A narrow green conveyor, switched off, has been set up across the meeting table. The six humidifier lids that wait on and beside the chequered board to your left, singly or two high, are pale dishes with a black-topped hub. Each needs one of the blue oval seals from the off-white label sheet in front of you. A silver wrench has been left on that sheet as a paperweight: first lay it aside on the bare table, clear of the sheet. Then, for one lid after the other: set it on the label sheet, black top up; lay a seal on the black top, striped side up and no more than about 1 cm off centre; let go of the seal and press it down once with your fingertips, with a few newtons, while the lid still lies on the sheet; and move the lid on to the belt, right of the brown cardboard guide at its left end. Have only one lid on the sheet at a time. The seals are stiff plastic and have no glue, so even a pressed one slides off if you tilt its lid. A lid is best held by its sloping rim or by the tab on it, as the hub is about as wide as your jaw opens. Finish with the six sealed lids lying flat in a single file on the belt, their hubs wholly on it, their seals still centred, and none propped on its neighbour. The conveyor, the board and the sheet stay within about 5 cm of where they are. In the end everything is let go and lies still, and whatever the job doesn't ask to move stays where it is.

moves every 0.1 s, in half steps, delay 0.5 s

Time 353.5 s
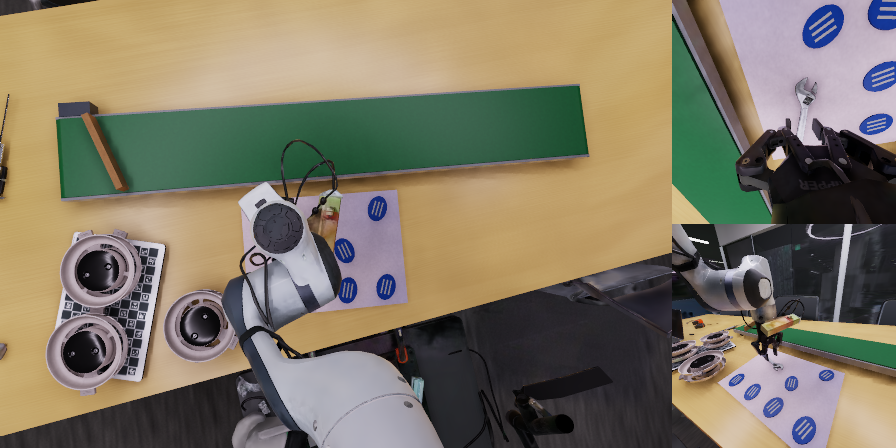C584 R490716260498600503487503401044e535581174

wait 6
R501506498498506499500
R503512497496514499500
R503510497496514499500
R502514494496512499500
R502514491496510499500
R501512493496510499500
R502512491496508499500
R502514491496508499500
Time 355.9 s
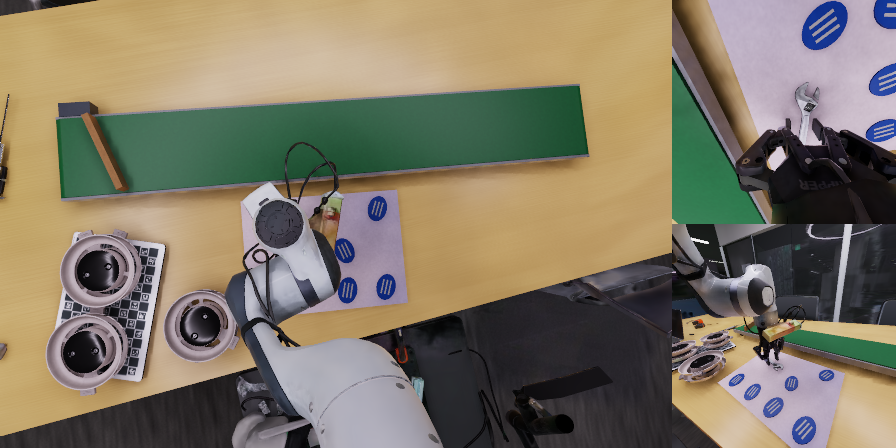C584 R492722259500600500485501401044e533582177

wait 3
R500500500500500500460
R500502500500500500460
R500502500500500500460
R502504501500500500468
R505504504500502500477
R506506502500502500485
R506484502500506500485
R506462502500510500485
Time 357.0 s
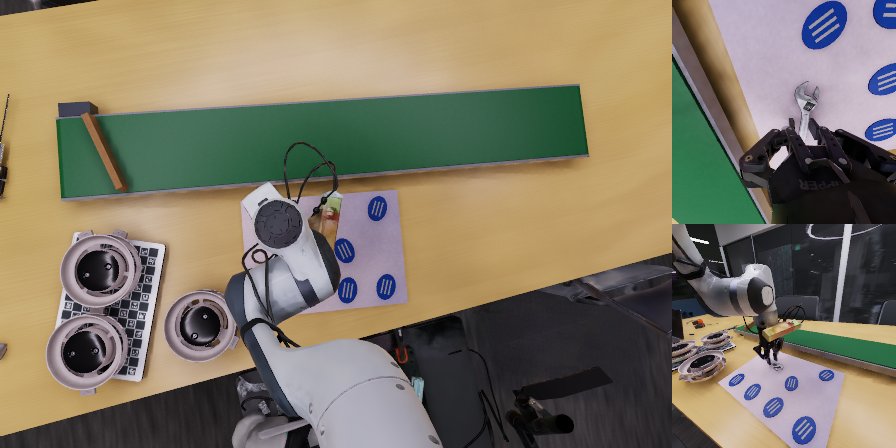C584 R491721259500600500486500401023e533582177

R532442503500524500490
R554422498500536500490
R595426488497552500490
R628436476497562500490
R654454467494570501490
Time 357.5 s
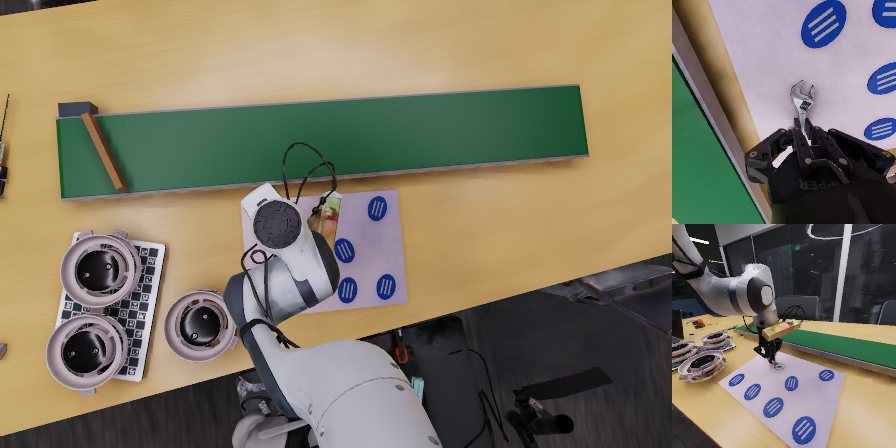C584 R491721259500600500486500401014e534582176

R666468458494576501490
R666474456496578502490
R662476457496578502490
R657476464497576503490
R654476467497576503490
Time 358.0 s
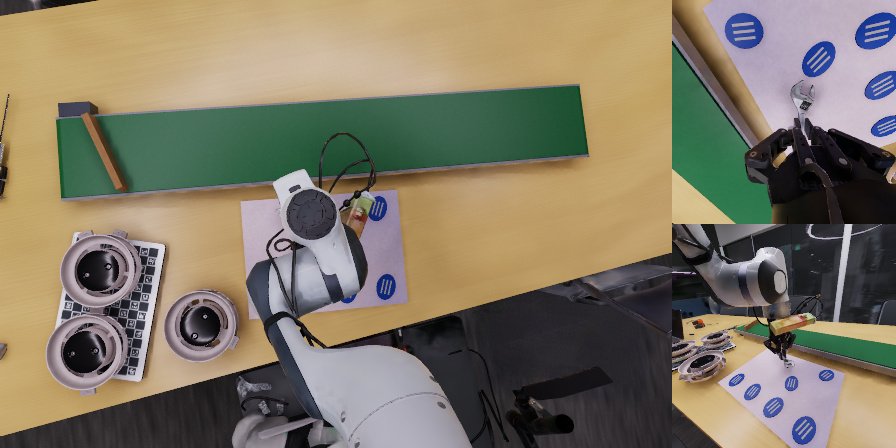C584 R506714264500600503462503408014e539579173

R646478470499574504490
R639480472499574504490
R620486474499568504490
R604492477499562504490
R575506481499552504490
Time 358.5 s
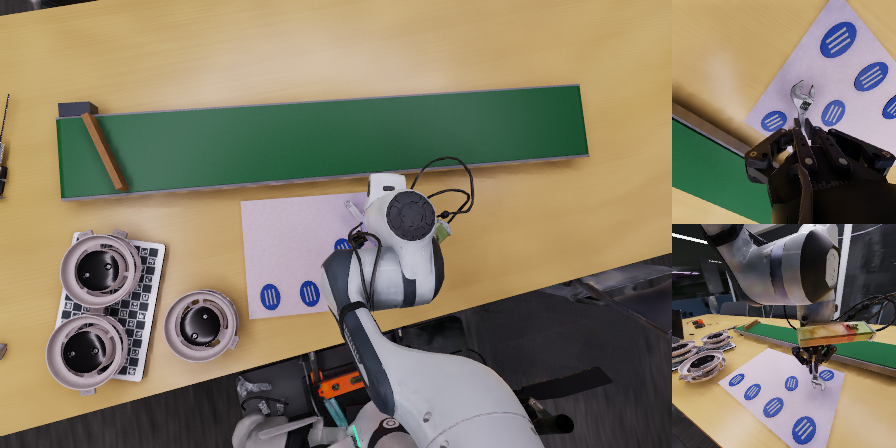C584 R541713262501600501424502435014e548576168

R553520486499546504490
R520532491501536506490
R501538496501526506490
R487536497501518506490
R483530499499512504490
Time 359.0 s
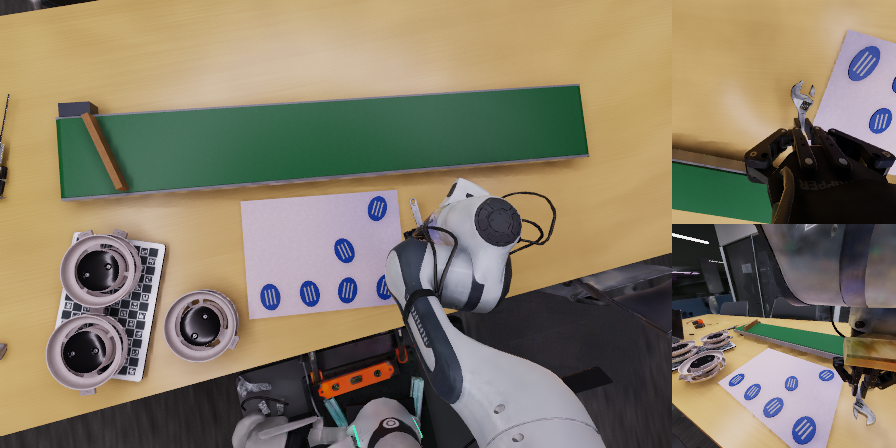C584 R571712260502600500404502471014e554576167

R481522498502510504490
R479516501502508504490
R479506501502508504490
R477500499501508506490
R477496499501506506490
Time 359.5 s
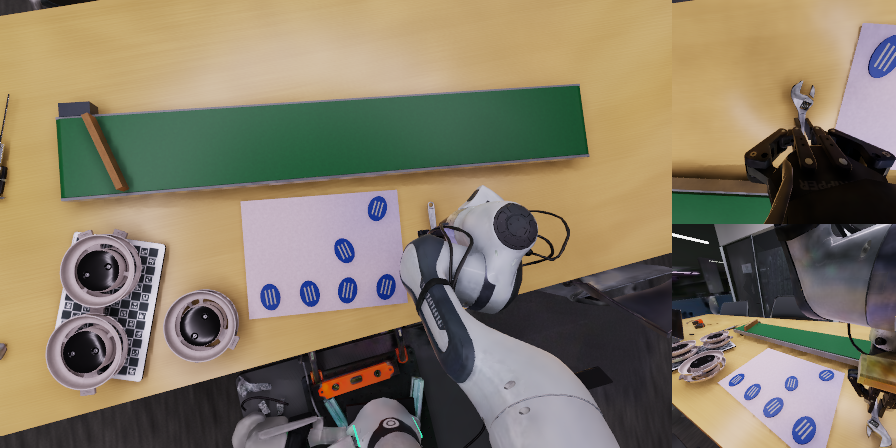C584 R578718259502600499401502486014e555578172

R477492499501506506490
R477492499501506506490
R477492499501506506490
R480492499502506504490
R486492499
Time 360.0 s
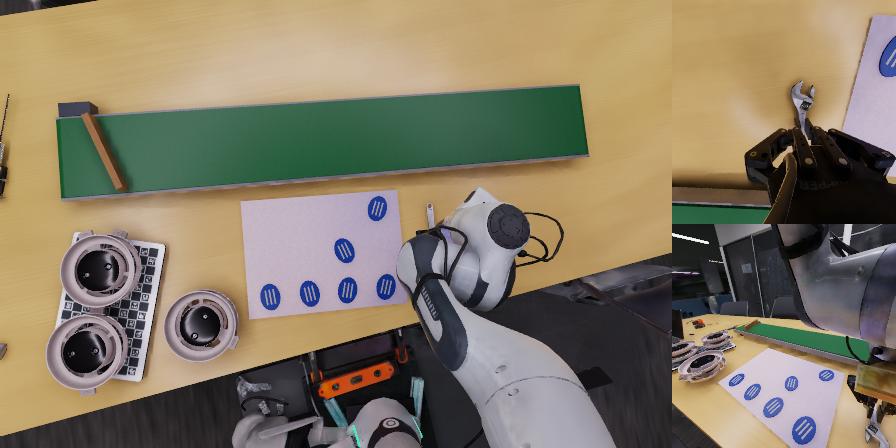C584 R579722259502600499401502487014e554579175

R490492497
R493492496
R495494496
R498496493
R499498492
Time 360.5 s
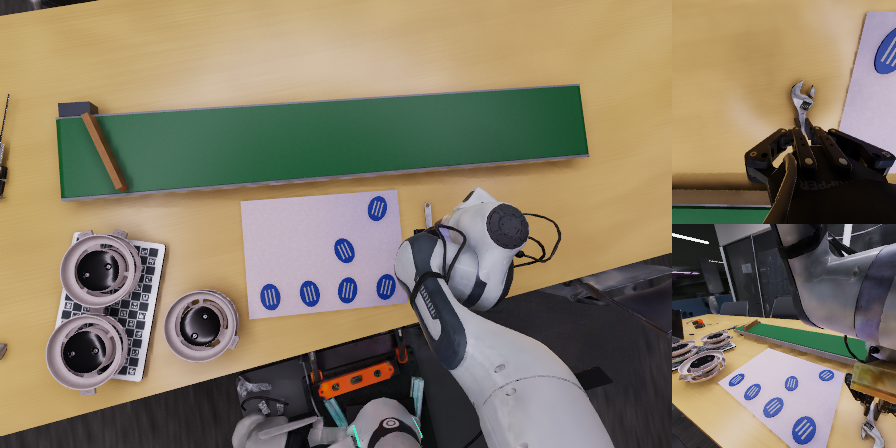C584 R577722259501600499401501489014e554579175

R499500492
R499500494
hold
hold
hold
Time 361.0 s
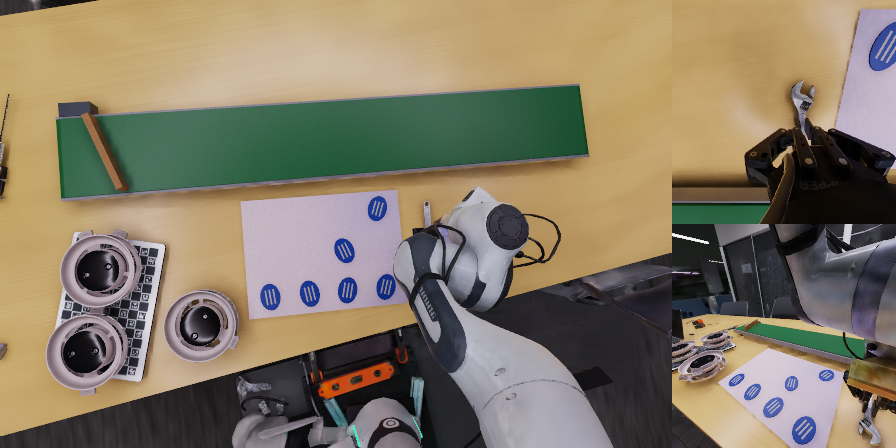C584 R576721260500600500400500490014e554578174

hold
R503500500500500500525
R503500500500500500525
R502500501500500500525
R502500501500498500517
R500480500498498499509
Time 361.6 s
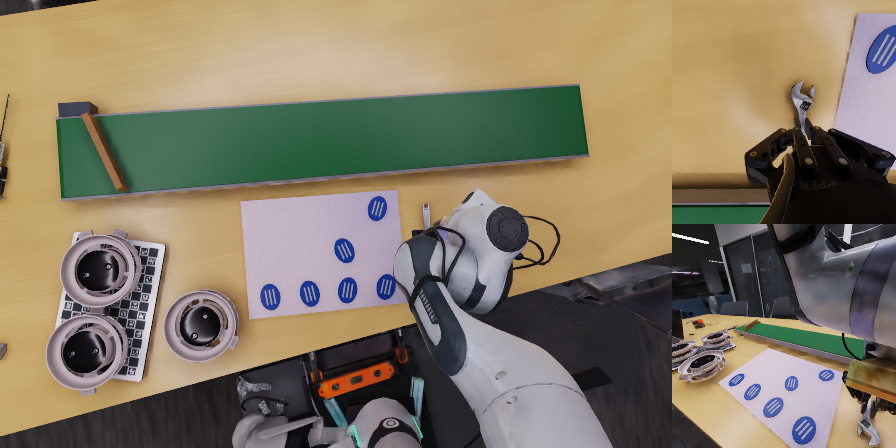C584 R576721259500600500400500490014e554578173

R500460500
R494426495497500503500
R489400494498500506500
R454394475498502512500
R419400457499502514500
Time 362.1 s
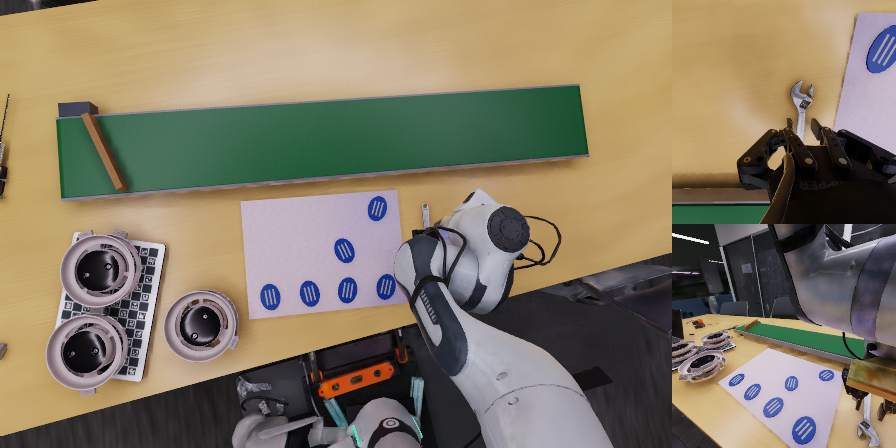C584 R576721259500600501400500491039e554578172

R380428435499502514500
R354454419499502517500
R341474410499502517500
R338482408499502520500
R339484409499504520500
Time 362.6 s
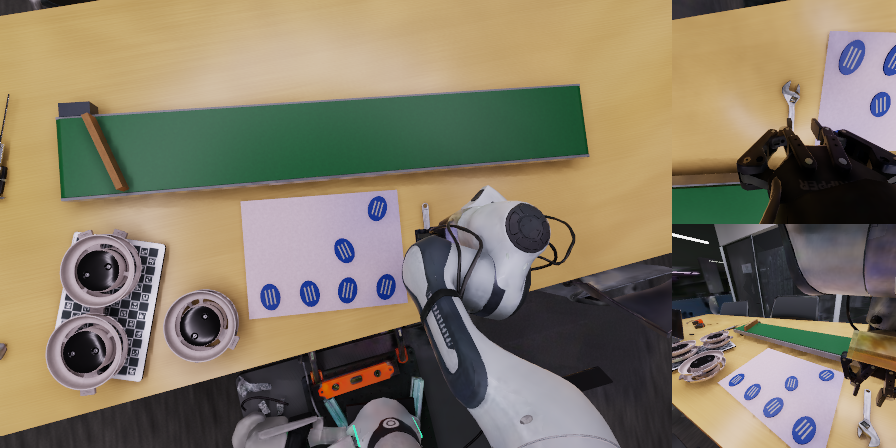C584 R571708258495600500401495491040e556575162

R342482411499504520500
R345480414499506520500
R346480417502506520500
R346480420502506520500
R348482424505506519500
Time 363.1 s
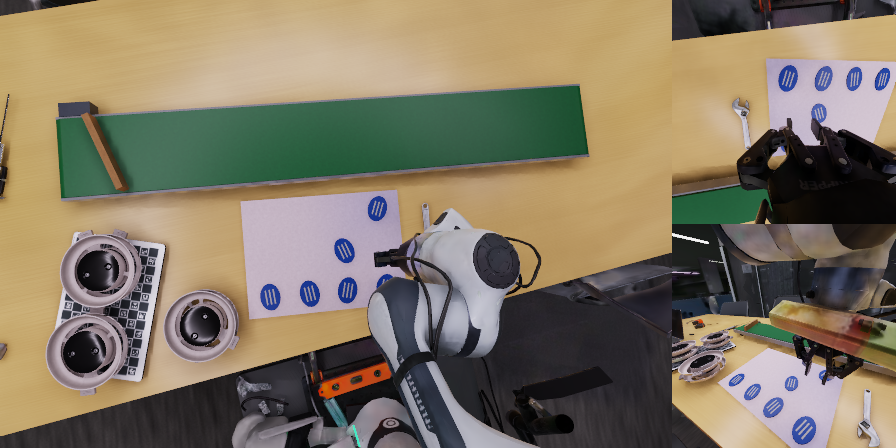C584 R540699243482598498402482492040e558572144

R348484427505508519500
R348484429505508519500
R356488433503508518500
R359492438504508517500
R377508451504508514500
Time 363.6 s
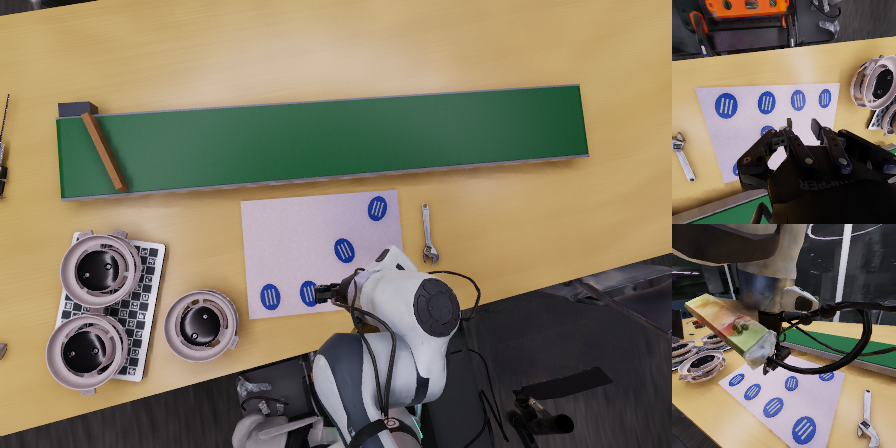C584 R512696228469595496405469494040e560572133

R393522463505508509500
R426544483503506503500
R449560502503506500500
R473552514503504497500
R487538523504502495500
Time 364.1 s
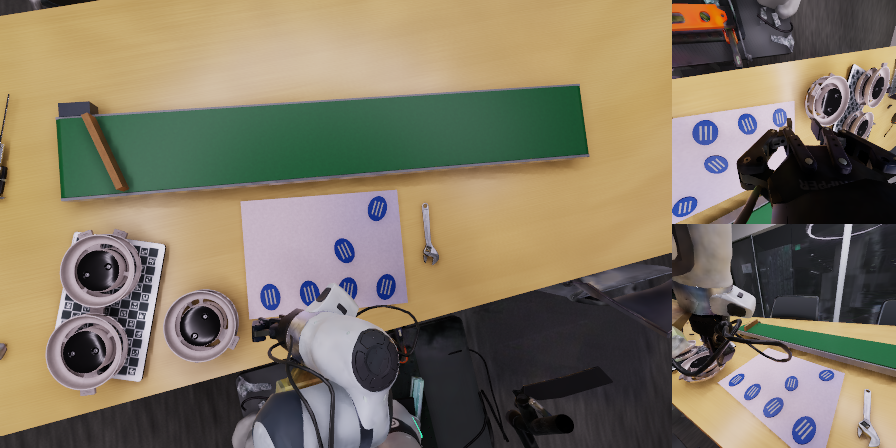C584 R480692211455589496411455496040e563573130

R493522528505500497500
R493512528507500498500
R494508526507500498500
R495508525507500498500
R495508519
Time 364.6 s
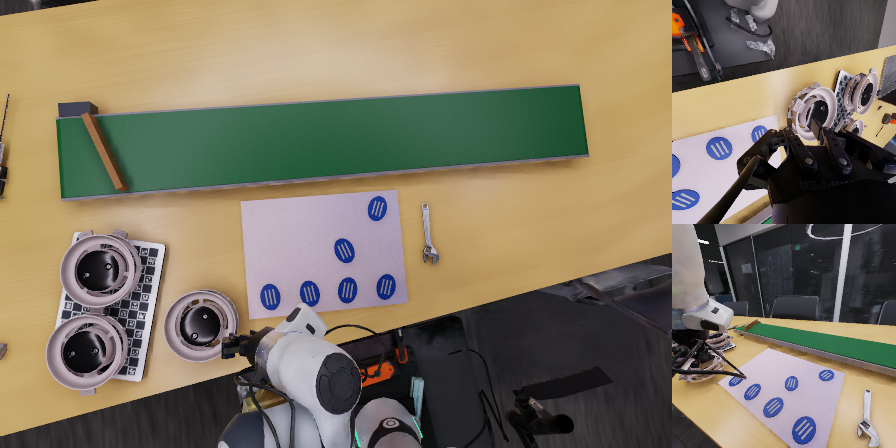C584 R470698205453588496412453499040e560572135

R497508513
R498506506
hold
hold
hold
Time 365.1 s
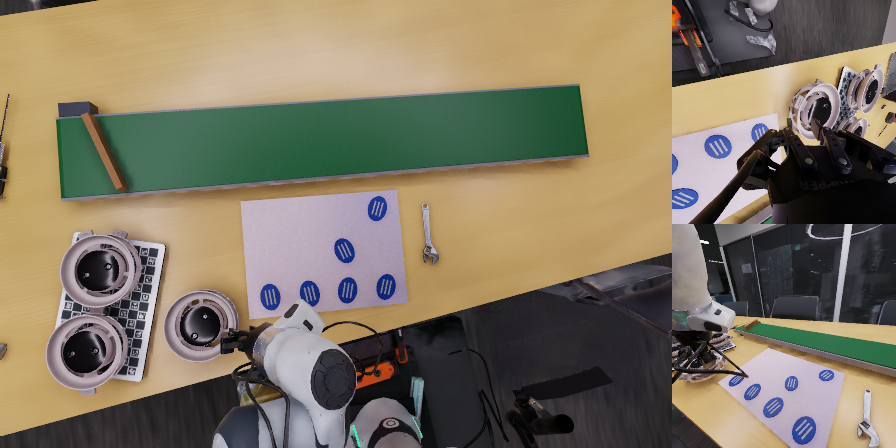C584 R469699208454589498411454499040e557572138

R503496500
R503496500
R503496500
R503496500
R501496498
